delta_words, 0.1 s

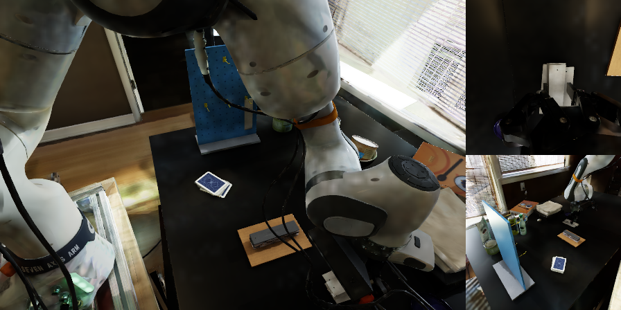R 248 598 256, 0 100 0, -35 0 94, 44. Camera 626, -2 65 76, 100 2 0

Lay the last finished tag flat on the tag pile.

R left 2 up 11 tipleft 1 close 1
